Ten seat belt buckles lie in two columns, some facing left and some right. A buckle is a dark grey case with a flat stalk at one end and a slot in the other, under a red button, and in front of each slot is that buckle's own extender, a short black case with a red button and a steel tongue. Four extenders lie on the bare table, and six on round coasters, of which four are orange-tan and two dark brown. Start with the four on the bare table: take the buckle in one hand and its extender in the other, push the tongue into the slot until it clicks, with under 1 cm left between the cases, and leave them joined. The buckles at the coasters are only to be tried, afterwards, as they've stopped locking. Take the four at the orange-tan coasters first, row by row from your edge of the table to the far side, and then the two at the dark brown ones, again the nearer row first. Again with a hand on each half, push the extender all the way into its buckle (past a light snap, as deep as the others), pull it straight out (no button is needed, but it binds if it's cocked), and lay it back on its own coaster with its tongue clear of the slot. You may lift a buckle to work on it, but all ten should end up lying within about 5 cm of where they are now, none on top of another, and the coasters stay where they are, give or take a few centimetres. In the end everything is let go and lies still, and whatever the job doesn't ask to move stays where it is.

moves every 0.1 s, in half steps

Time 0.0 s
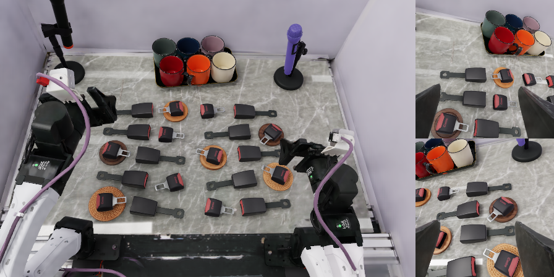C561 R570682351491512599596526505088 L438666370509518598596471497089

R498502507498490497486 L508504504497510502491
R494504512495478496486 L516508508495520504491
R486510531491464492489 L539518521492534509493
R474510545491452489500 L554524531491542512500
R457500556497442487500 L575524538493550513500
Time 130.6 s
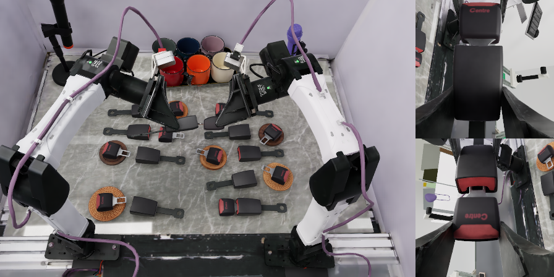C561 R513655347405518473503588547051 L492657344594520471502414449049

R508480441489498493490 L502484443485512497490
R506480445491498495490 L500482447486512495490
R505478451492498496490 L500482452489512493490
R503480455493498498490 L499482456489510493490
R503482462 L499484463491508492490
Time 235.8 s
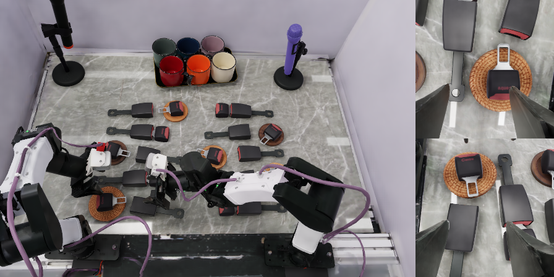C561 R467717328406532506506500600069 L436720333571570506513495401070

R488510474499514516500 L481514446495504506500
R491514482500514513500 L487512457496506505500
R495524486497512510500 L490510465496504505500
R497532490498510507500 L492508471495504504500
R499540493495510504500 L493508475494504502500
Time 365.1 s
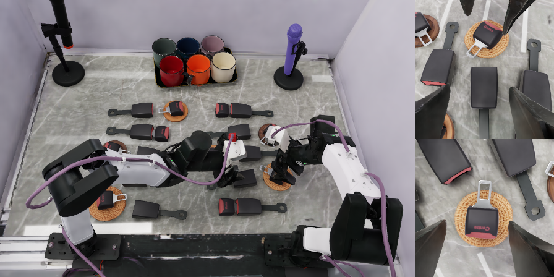C561 R563720350443580522535499594074 L535711346593532519519501402069

R456478524490506475500 L410518511495496514500
R456482529489508473500 L408526505493500513500
R450484534489508473500 L403532502494500515500
R440482536492504473500 L396530507493500513500
R443484537492506473500 L397528504494500512500
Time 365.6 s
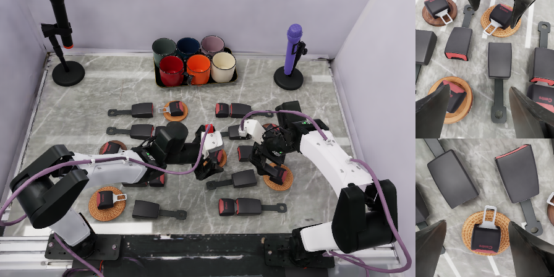C561 R551718353456589514532501595074 L519709350591534521522502402069

R444486536495506474500 L403532502494502512500
R441488535494506472500 L402538500493502513500
R440490534494506472500 L402540497491504512500
R443490534494504472500 L405542495490504513500
R440494534495504471500 L404546493490504513500
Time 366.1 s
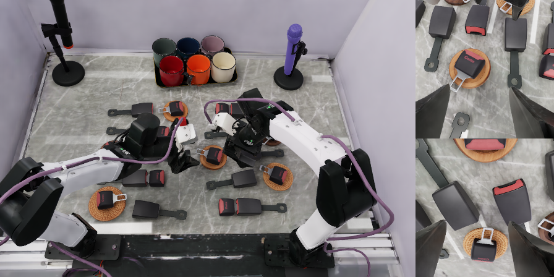C561 R537718358470595507530502595074 L502708354590536524525503403069

R440496531495502471500 L404546491490504513500
R444498528496502472500 L407552488489504511500
R450504526496502472500 L415556485487506510500
R462506522496502475500 L430558481487506510500
R471506518497502477500 L441558480486508508500
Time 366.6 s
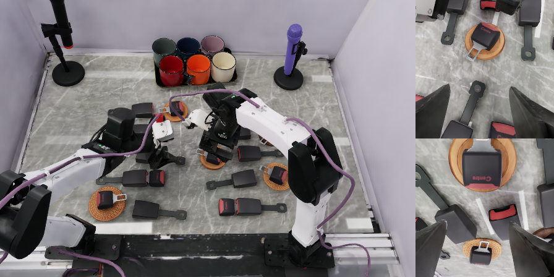C561 R524720363483599503528502596074 L487710357588539526526504404069

R478506514497502480500 L452556477486506508500
R483502513499502483500 L460550478488506507500
R489496511500502487500 L470546475486506505500
R493498511501500489500 L476544476486506505500
R495500509501500489500 L479546476488504504500
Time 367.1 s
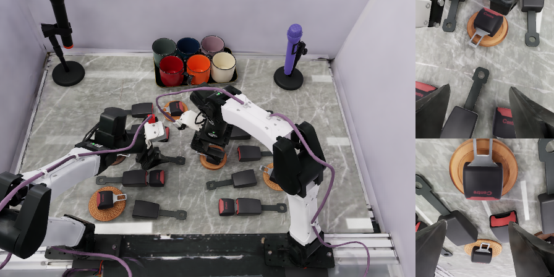C561 R521722364491600500528503596074 L481712358588541524525505403069

R491504512501498489500 L478548479486502505500
R489508511500498487500 L478550479485502504500
R489510511500498487500 L477550480485502504500
R493504511501498489500 L480550477485502504500
R497500510501498492500 L484550477484502505500
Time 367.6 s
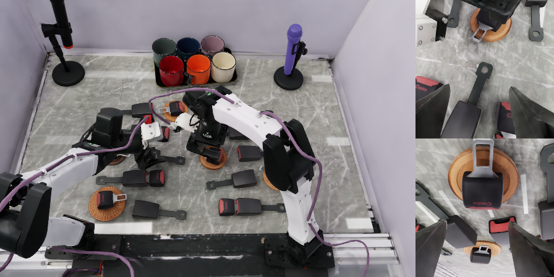C561 R519725364496600498527503596074 L479713358588541525525506403069

R502494509504500495500 L489548473482502503500
R500490510 L490546475482502503500
R500492510 L490546475482502503500
R499492508 L492544476482502503500
R499492508 L491540479485502504500
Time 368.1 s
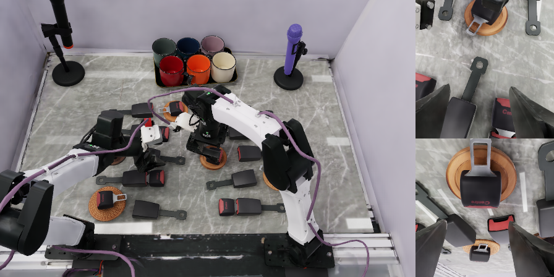C561 R519724365497600499527502596074 L478717356588543523524502403069

R499496506 L495522486491500502500
L498508494
hold
hold
L501496502
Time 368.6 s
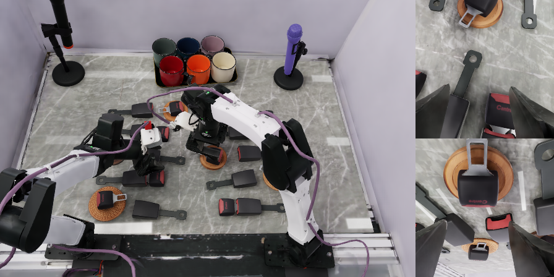C561 R519724365498600500527501596074 L478720355587544521524499403069

L501496502
L501496502
L501496502
L500496503
L500496503
L501496502
hold
R502516499
R502532499499504498500
R502546499
R503560498
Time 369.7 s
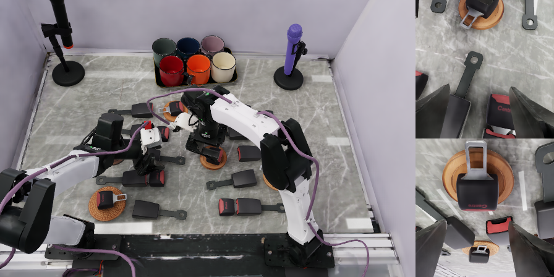C561 R519727365499600500528501596074 L478719355587544521524500403069

R503564498
R503560500
R500548503
R500540503
R500530503
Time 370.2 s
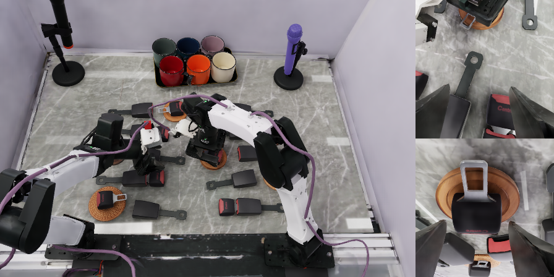C561 R519734365499600499529501596074 L478719355587544521524500403069

R503526500
R503520500
R505518496
R505514496
R506514495
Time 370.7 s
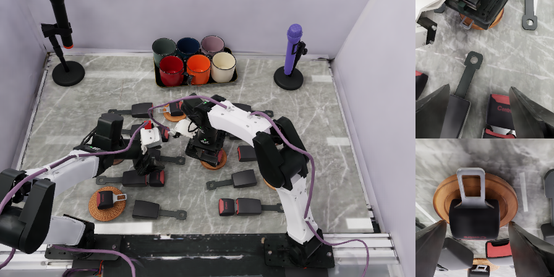C561 R518736366498600500529501596074 L478719355587544521524500403069

R506514495
R506514495
R506512495499500498460
R503508498500500500460
R503504500500500500460
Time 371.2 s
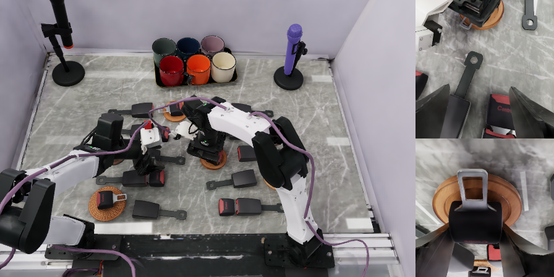C561 R519737365499600499529501596051 L478719355587544521524500403069

R503502500500500500460
R503502498500500500460
R502502499500500500460
R503488498
R503474498
R503460498
R501448502
R501444502
